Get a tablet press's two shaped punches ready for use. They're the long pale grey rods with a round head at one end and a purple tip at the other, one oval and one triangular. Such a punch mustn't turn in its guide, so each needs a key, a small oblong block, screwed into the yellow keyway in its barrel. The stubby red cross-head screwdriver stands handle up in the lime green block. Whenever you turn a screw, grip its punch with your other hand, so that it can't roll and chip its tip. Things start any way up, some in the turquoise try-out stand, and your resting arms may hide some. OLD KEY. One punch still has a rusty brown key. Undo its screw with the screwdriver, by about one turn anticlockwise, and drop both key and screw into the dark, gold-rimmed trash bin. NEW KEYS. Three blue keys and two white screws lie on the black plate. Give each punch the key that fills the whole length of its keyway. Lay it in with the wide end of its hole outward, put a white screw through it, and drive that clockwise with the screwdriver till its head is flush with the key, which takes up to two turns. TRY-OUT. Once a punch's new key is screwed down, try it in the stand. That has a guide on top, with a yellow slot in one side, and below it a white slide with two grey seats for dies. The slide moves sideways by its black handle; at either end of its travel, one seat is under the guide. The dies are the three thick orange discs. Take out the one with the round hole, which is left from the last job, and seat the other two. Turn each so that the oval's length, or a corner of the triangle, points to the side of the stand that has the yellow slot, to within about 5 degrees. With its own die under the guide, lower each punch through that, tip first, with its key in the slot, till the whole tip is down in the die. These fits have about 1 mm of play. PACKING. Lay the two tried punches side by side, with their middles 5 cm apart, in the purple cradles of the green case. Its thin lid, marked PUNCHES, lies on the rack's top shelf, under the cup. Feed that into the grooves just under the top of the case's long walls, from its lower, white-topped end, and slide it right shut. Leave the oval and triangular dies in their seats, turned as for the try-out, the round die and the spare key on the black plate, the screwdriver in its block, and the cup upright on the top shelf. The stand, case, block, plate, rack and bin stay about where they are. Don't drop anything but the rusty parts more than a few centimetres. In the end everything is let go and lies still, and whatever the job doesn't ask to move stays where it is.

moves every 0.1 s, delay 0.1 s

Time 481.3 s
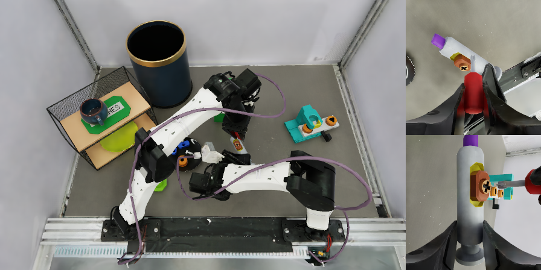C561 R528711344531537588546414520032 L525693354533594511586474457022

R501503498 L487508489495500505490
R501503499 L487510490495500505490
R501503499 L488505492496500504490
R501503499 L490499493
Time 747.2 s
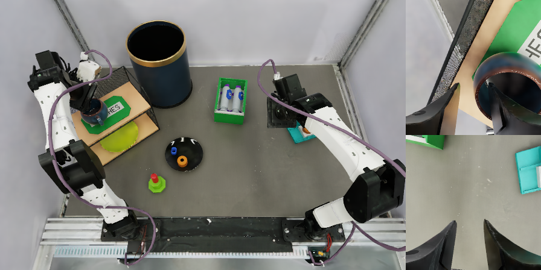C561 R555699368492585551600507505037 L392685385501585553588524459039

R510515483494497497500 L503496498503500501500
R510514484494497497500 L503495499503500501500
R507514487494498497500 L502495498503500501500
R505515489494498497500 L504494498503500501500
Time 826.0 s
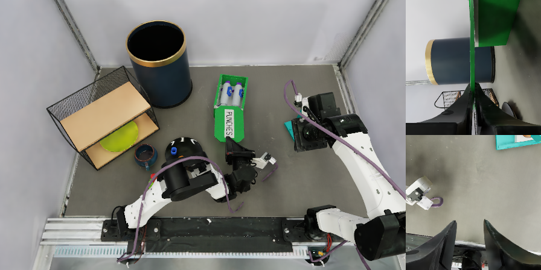C561 R573698347493590542599500516037 L518719367504504600495600497004

L499505507500498497496
L499505507501498497496
L499505507501498498496
L500505506
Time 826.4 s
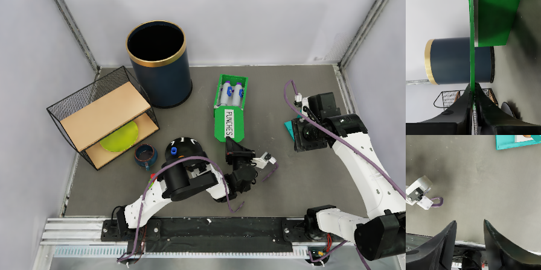C561 R573698347493590542599500516037 L519719367504503600497600497004

L499504506
L498502505
L498502504
L499502501
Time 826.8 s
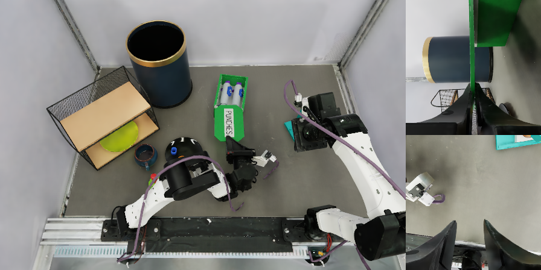C561 R573698347493590542599500516037 L518720368502502600499600498004

hold
hold
hold
hold
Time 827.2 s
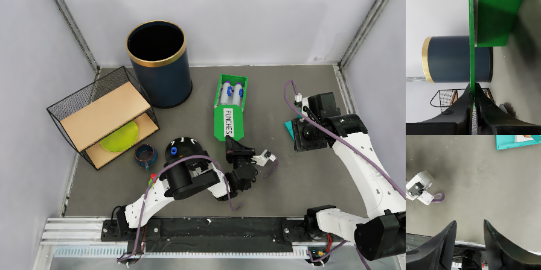C561 R573698347493590542599500516037 L518720369502502600499600498004

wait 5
L501501502
L502502504499500500496
L501502505499502500496
L501501507499505499496
L500501508499507499496
L498501509499509499496
L496501508500509499496
L496499508500509500496
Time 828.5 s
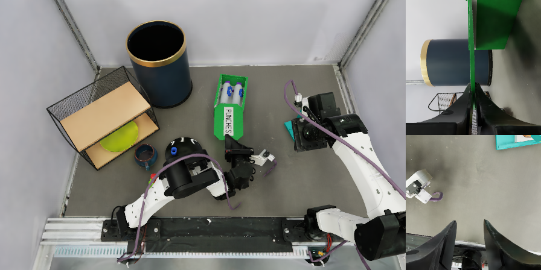C561 R573698347493590542599500516037 L517721370507502600500600498004

L497497510500508500496
L497496511499508501496
L498495509499506501496
L499496506499505501496
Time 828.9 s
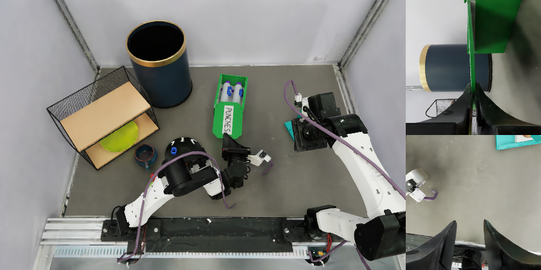C561 R573698347493590542599500516037 L516721372512502599500600498004

L500496503499503501496
L501496502
L501496502
L501496502
L501496502
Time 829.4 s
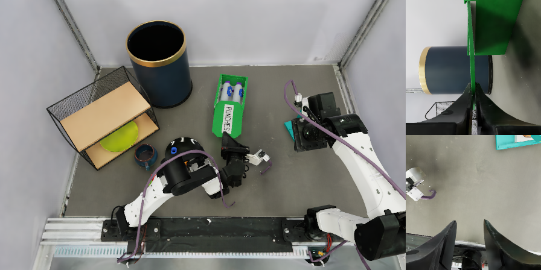C561 R573698347493590542599500516037 L516721373513502599499600498004

L501497501
L501498500
L502499499
L502499499
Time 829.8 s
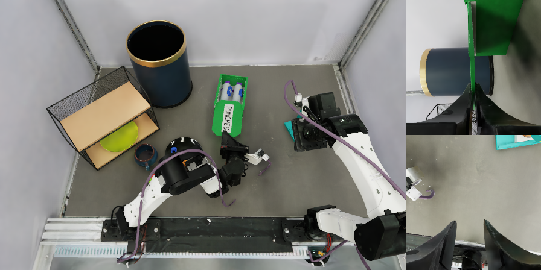C561 R573698347493590542599500516037 L516721374514503599498600497004

hold
L502499499
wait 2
L500499502501502499496
L498498505502503499496
L498498508503504498496
L498498510503505498496
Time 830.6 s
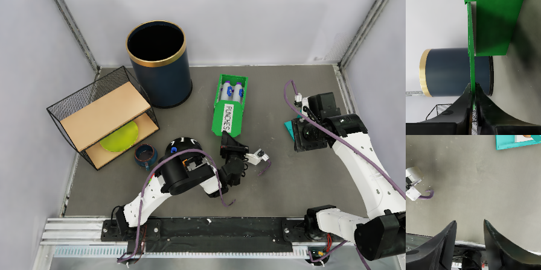C561 R573698347493590542599500516037 L516721375516502599499600498004

L500498513503504499496
L501499514503502499496
L501499510
L502499511
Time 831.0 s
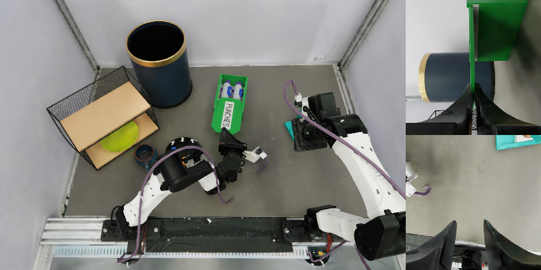C561 R573698347493590542599500516037 L515720378520502598499600498004

L503500511
L503500513
L503500513
L503500512
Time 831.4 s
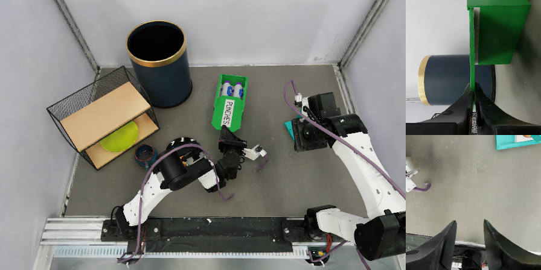C561 R573698347493590542599500516037 L516720380520502598499600498004

L503500512
L503500510
L502500507
L502500505
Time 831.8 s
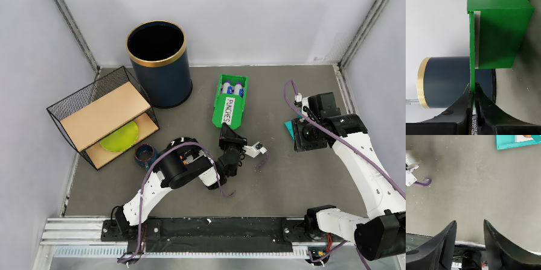C561 R573698347493590542599500516037 L516720382520502598499600498004

L502500503
L501500503
L501500503502499499496
L501500503
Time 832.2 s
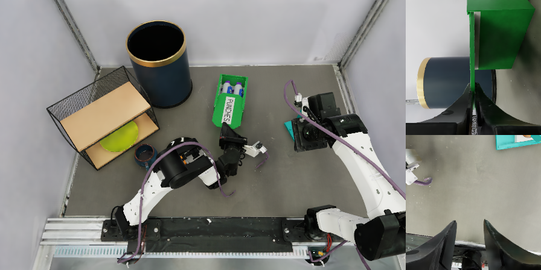C561 R573698347493590542599500516037 L517720383520502598499600499004

hold
hold
hold
hold
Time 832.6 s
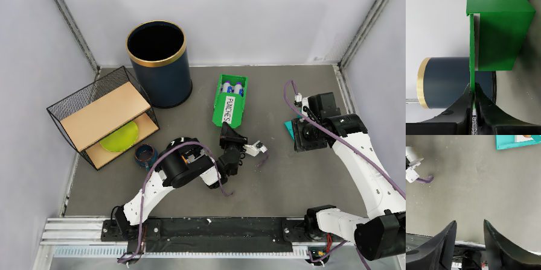C561 R573698347493590542599500516037 L517721383519501598499600500004

hold
L500496500499499499496
L500493500497499500496
L499493497496499500496
L499493495496499500496
L498493493496499500496
L495494491
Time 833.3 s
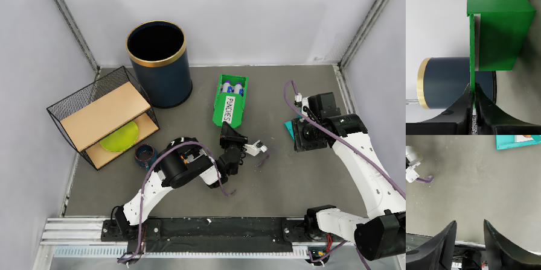C561 R573698347493590542599500516037 L517720384519502598499600498004

L495496489
L494497487499499500496
L494499487501499500496
L494502488503499499496
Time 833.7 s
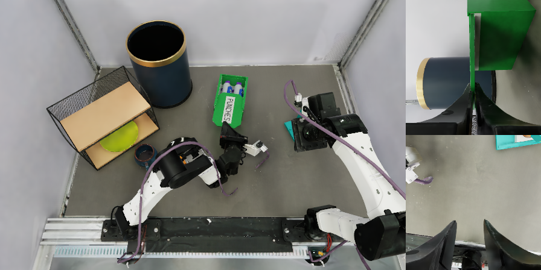C561 R573698347493590542599500516037 L517720383519503598499600498004

L495502490503499499496
L496501491503498499496
L496500492
L496499492
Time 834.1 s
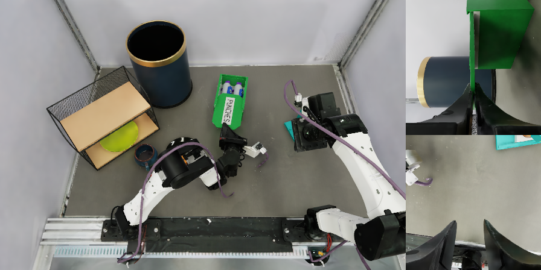C561 R573698347493590542599500516037 L516721382520500598499600500004

L496499493
L496499493
L497499493
L497499495
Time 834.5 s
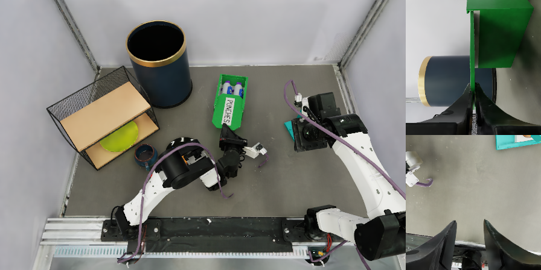C561 R573698347493590542599500516037 L516721381519500598499600500004

L497499498
L498499500
L498499501
L498498501
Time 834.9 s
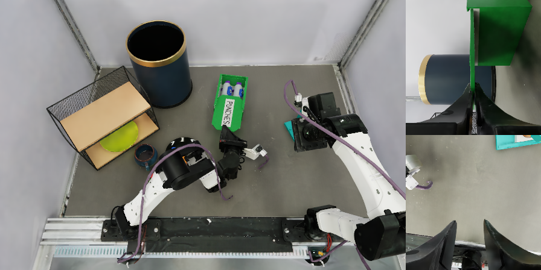C561 R573699347493590542599500516037 L516721380519500598499600500004

L498499501
L499499501
L499499501
L499499501
L499499501
L499499501
hold
R495502514502501499500
R489503528504503499500
R484504541506504498500
R481501550509506498500
R482495556512507499500
R482492557514508499500
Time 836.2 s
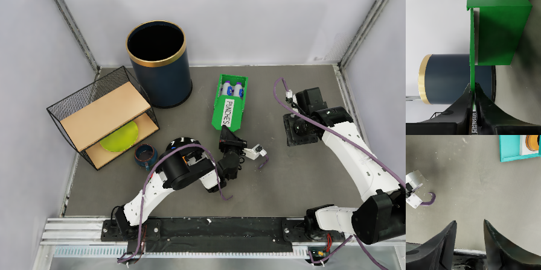C561 R567703358496590543599498514037 L516721380519500598499600500004

R482492558514509499500
R482493557513509499500
R481493556513509500500
R482493556513509500495
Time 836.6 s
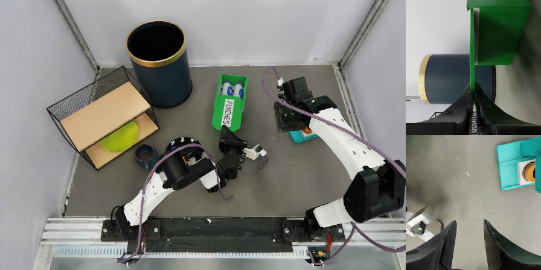C561 R563704371500587549600496509037 L516721380519500598499600500004

R482493555513509500495
R481493555514509500500
R481493556514509500500
R481493555514509501500
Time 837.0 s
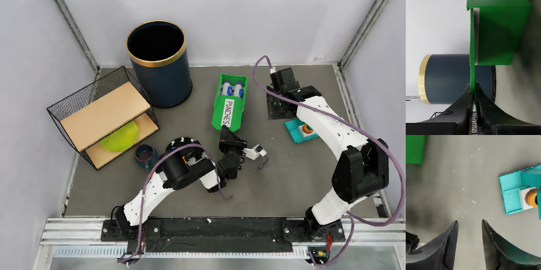C561 R558705385503583555600494503033 L516721380519500598499600500004

R482492555513509501500
R482492555513509501500
R481492555513508501500
R481493553513508501500
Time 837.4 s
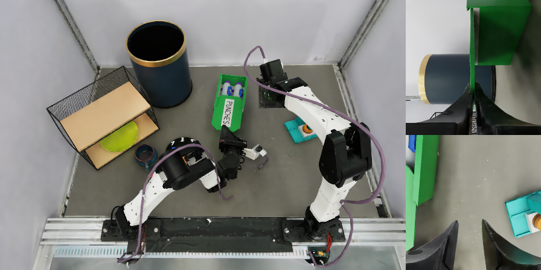C561 R552706399506579561600495496033 L516721380519500598499600500004

R481494552513508502500
R481493552513509502500
R481493552513509502500
R481492551513509502500
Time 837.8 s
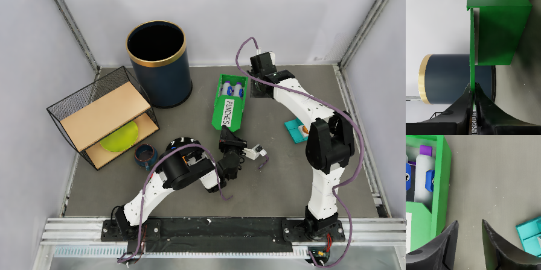C561 R547708414509574567599496491033 L516721380519500598499600500004

R483493546512508502500
R486493540511507502500
R489492533510507502500
R491491527509506501500
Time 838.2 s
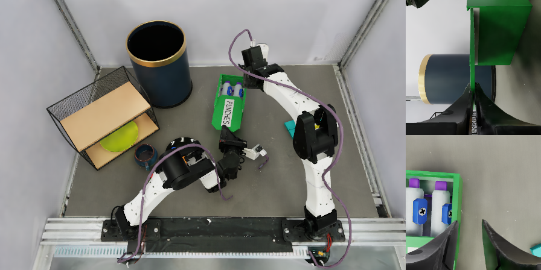C561 R543709425511569571599498486033 L516721380519500598499600500004

R493494521508505501495
R494498515507504501495
R495501512506503501500
R496502511505503501500
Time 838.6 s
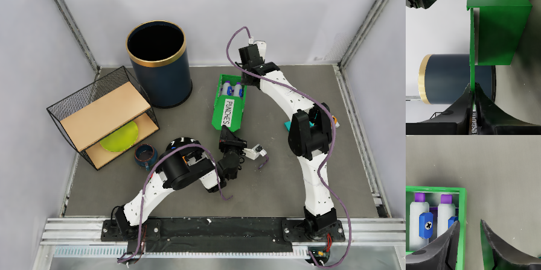C561 R541709429512567573599500484028 L516721380519500598499600500004

R496505510505503500500
R496507509504503500500
R496507509504503500500
R497505507504503500500
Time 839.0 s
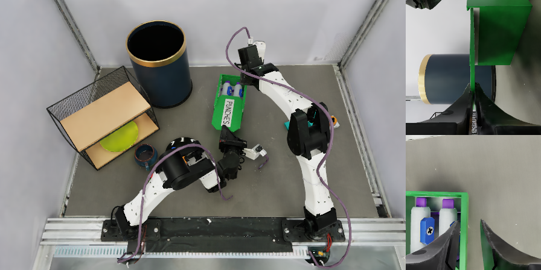C561 R541711431513566574599500483028 L516721380519500598499600500004

R498503506503503500500
R498501505503502500500
R498501504503502500500
R498501504503502500500
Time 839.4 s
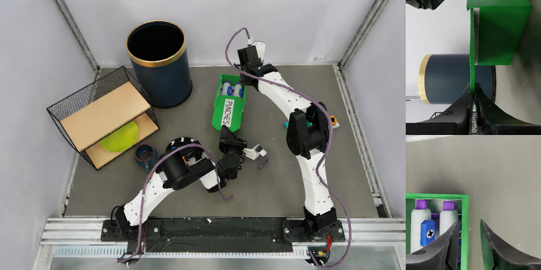C561 R541711431513565575598501483028 L516721380519500598499600500004

R498501503502502500500
R499502502
R499503501
R500502501
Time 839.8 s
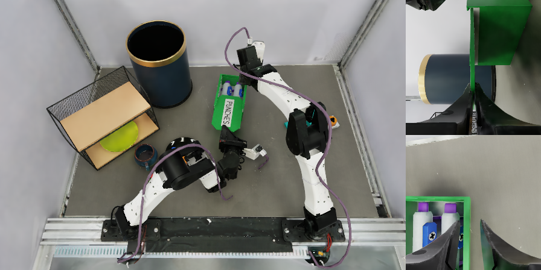C561 R540712432514564575598501481028 L516721380519500598499600500004

hold
R501498501
R500498500
R500498500
R500498500
R500498500
hold
R500498500
hold
R497504501
R495509502501501500500
R495510502
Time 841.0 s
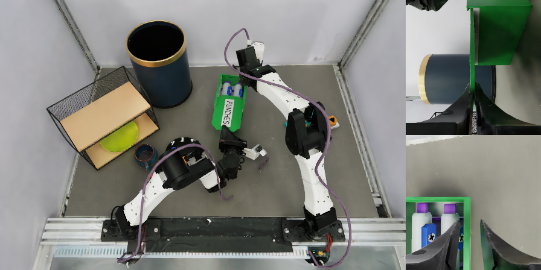C561 R540712432514564576598501481028 L516721380519500598499600500004

R495514502
R497517501
R499519500
R500518499
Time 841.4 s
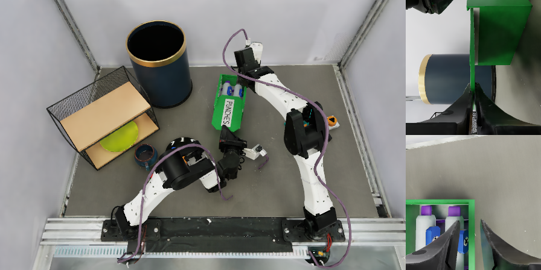C561 R538714433514562577598502480028 L516721380519500598499600500004

R500518498
R500518498
R500519498
R500518498
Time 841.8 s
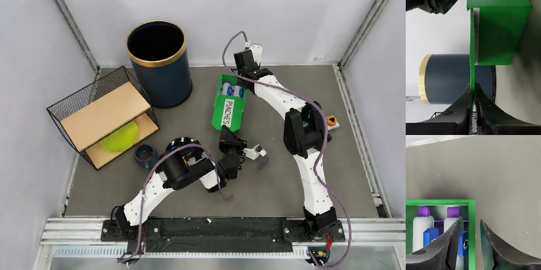C561 R538716433514562577598502480028 L516721380519500598499600500004

R500516498
R500513498
R500511498
R500510498
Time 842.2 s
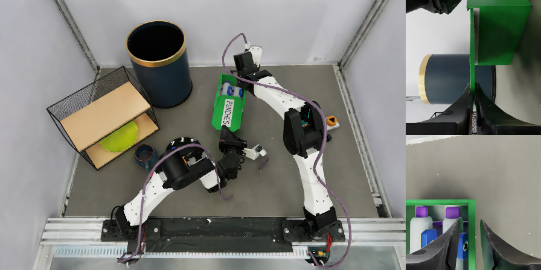C561 R538717433514562577598502480028 L516721380519500598499600500004

R501511497
R501510497
R501508497
R500503499
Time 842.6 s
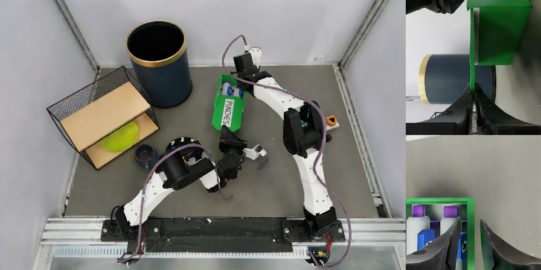C561 R539720433515564576598501480028 L516721380519500598499600500004

hold
R500498501
R500498501
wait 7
R500498500500500500472
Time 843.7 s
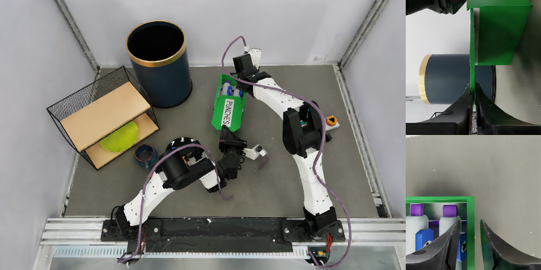C561 R539720433515564576598501480028 L516721380519500598499600500004

R500498500500500500472
R500498500500500500482
R499498501500500501492
R499498501500500501492
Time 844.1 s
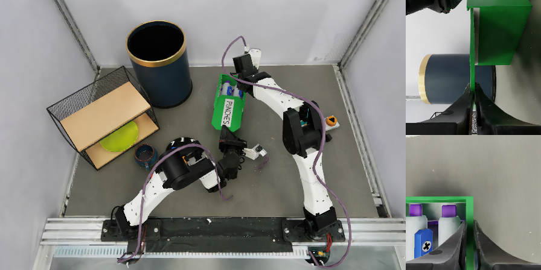C561 R539720433515564575598500480009 L516721380519500598499600500004

R499498501500500501492
R499498500
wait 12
R499499498
R498499496
R498499493
R497499491
R497499489
R497499486
R497499487
R496499488
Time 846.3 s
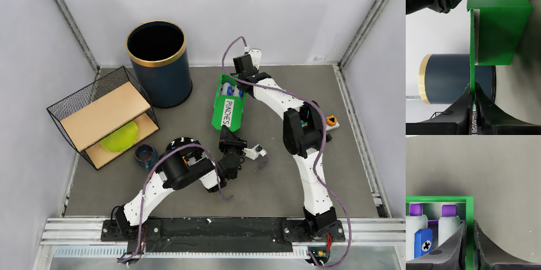C561 R539720432516563576598501479009 L516721380519500598499600500004

R496499489
R496499489
R496499489
R496499489
R496499490
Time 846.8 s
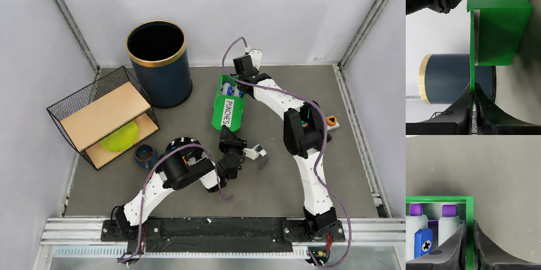C561 R539720431516563576598501478009 L516721380519500598499600500004

R496499492
R496499494
R496499495
R496499495
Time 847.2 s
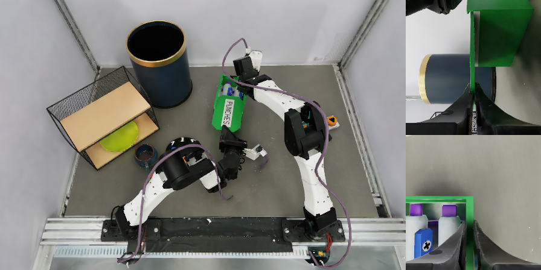C561 R539720430517563576598501478009 L516721380519500598499600500004

R496500496
R496499496
R496499496
R497499496
R496499497
R496499497
R497499498
R497499498
R497498498
R496499497
R496499498
R496499498
R497499498
R497499497499498500518
R497499498499498500518
R496499498499498500516
R506499508503501499500
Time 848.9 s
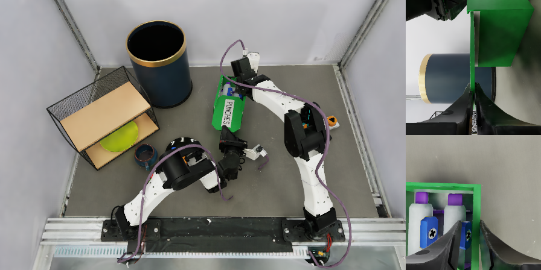C561 R536720426514566574598500481026 L516721380518500598499600500004

R509501513504502499500
R509501513504502499500
R509501512504502500500
R508501512503502500500
R507502511503502500500
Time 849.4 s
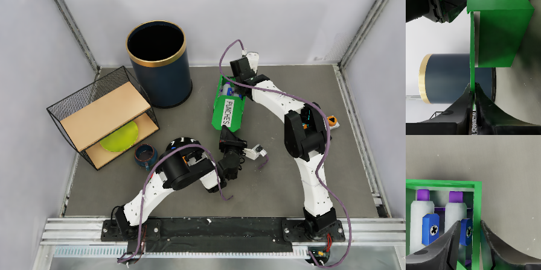C561 R536719428513564576598502481026 L516721380518500598499600500004

R505504506
R504507502
R504509500498501497500
R504509498497501497500
